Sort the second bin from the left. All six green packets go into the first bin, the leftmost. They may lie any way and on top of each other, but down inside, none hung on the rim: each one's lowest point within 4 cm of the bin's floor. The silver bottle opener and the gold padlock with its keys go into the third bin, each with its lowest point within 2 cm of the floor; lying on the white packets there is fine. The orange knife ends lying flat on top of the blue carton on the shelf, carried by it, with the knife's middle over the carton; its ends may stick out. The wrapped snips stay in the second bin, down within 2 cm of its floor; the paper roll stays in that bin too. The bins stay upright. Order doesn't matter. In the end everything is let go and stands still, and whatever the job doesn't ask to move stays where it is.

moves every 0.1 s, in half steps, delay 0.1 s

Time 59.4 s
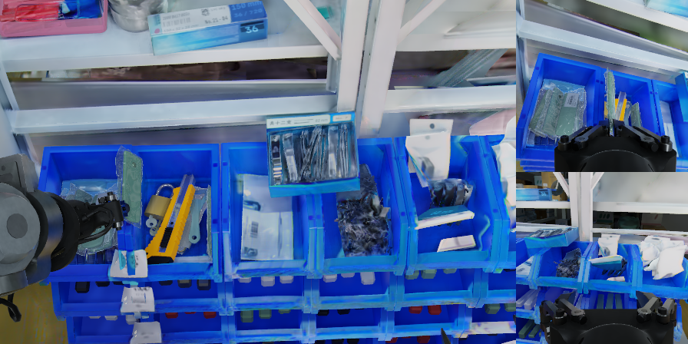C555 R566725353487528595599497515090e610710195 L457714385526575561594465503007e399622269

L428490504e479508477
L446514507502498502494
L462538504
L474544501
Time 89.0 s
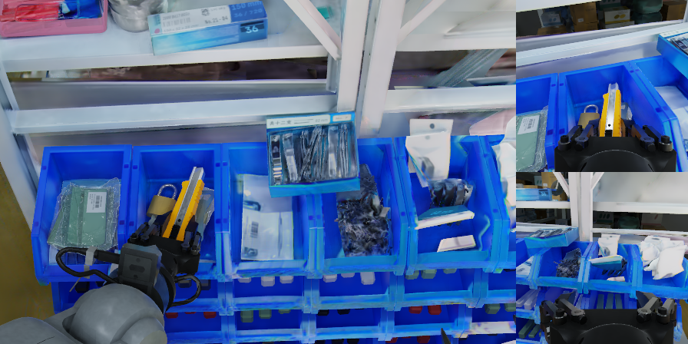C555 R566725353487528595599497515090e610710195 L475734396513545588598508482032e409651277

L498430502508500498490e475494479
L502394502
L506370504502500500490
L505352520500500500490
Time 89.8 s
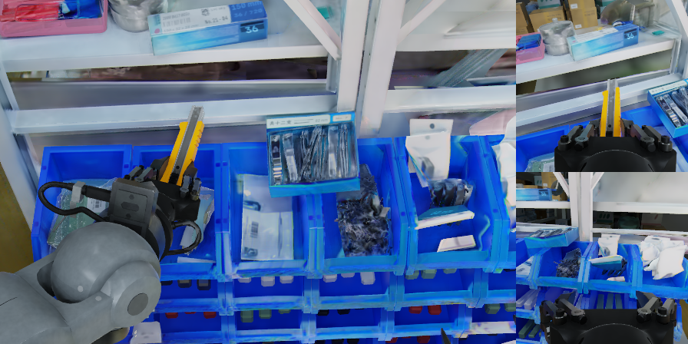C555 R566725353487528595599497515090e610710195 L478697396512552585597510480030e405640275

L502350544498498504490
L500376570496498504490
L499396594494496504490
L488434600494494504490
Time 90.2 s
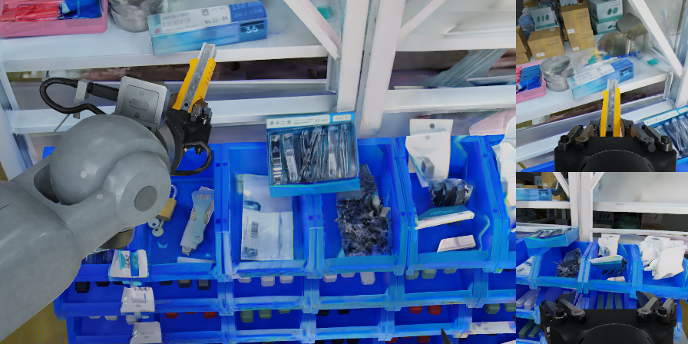C555 R566725353487528595599497515090e610710195 L481678406511559580597511478030e412629281

L485452593498494502490e572450542
L479470583498494504490e568452534
L477470559502494504490
L479468549502496502490
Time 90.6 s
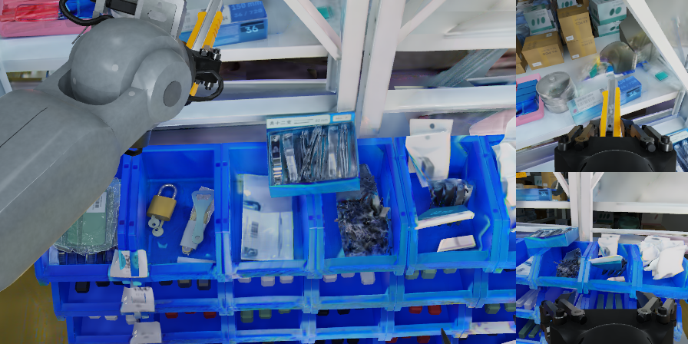C555 R566725353487528595599497515090e610710195 L482675420509563577597512478030e426622289

L483474545500498502490e545468515
L487470545e549462515
L484466541504496502490
L482470535
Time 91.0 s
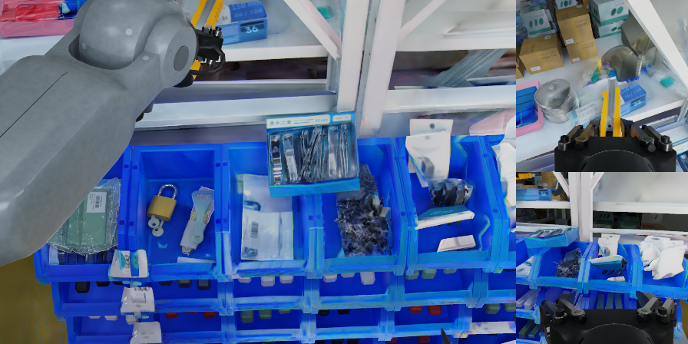C555 R566725353487528595599497515090e610710195 L482675426509565575597512477030e434619292

L486472529502496502490
L486476527e534478506
L489478525e534478506
L484472527
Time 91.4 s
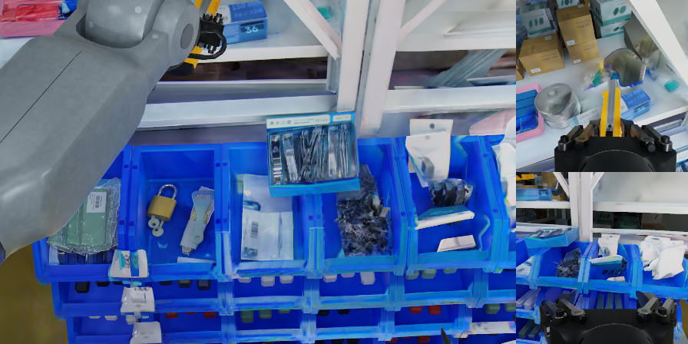C555 R566725353487528595599497515090e610710195 L482676429508567574597513478030e440617294

L486468527504498500490
L489472519
L487478513
L487480509
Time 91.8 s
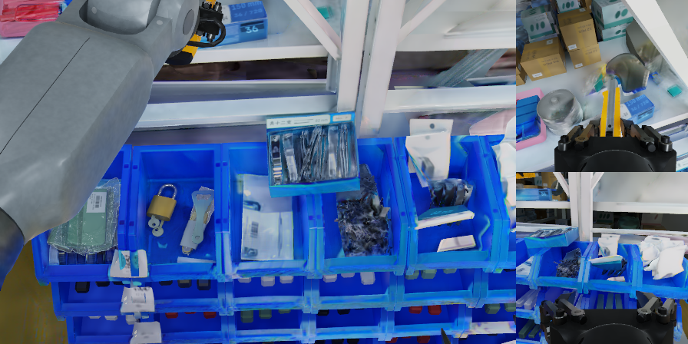C555 R566725353487528595599497515090e610710195 L481674431508566574597513478030e443616295

L490480507
L492480508
L494482506
L496486506
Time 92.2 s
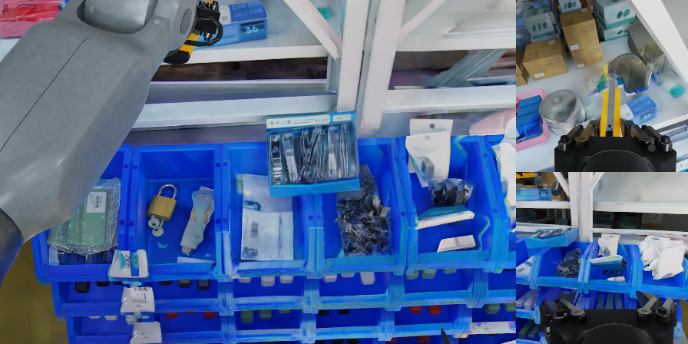C555 R566725353487528595599497515090e610710195 L481673432508566575597513478030e443616295

L496490504
L500496502
hold
hold
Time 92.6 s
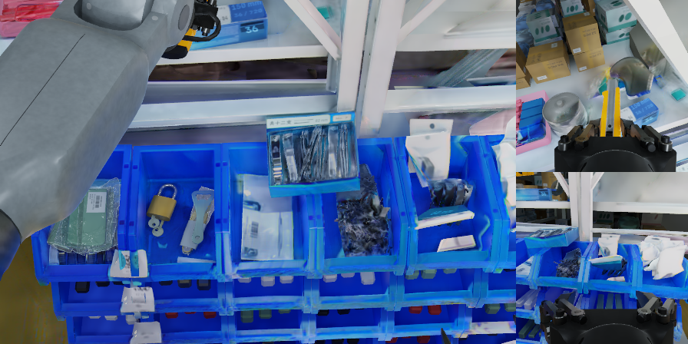C555 R566725353487528595599497515090e610710195 L480672432508565575597513479030e446616295

hold
L493508514496502502490
L489516525494502504490
L480522527494500504490
L477518521496500506490
L473512517498498506490
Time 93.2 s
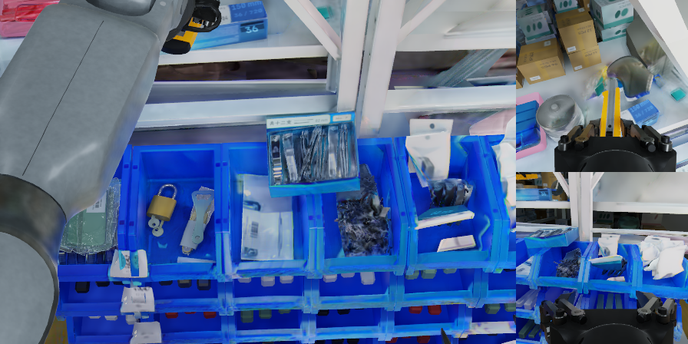C555 R566725353487528595599497515090e610710195 L480674436510568572596513475030e455618297

L479514513498498506490
L485518509
L490518507
L492518506
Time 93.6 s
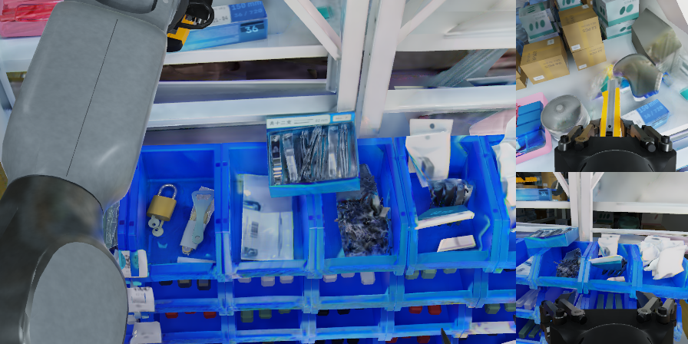C555 R566725353487528595599497515090e610710195 L477676439507568573596515476030e462620298

L500520502
L502518500
L502512500
L502508500
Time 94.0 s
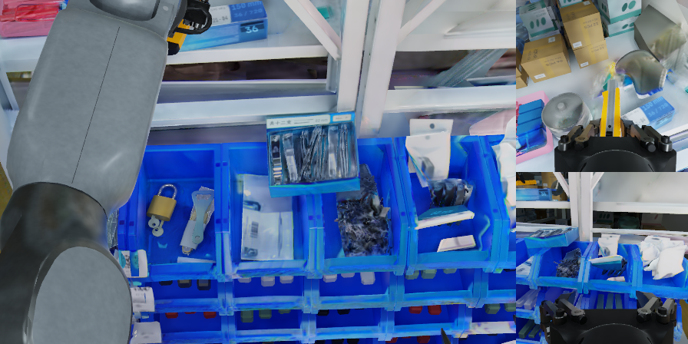C555 R566725353487528595599497515090e610710195 L477678439507568573596515476030e462623299

L502506500
L502508500
L500508500
L500506500
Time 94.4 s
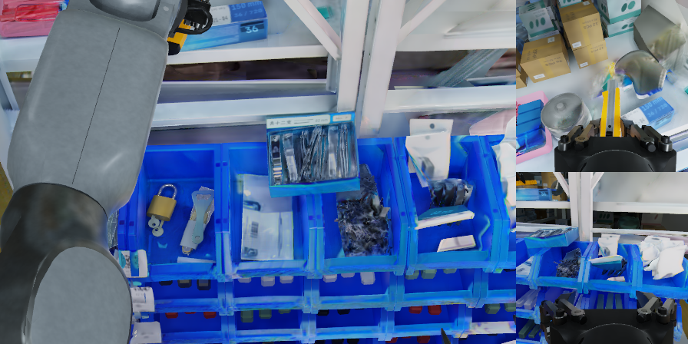C555 R566725353487528595599497515090e610710195 L478678439508568573596515476030e462623299

L500506500
hold
hold
hold
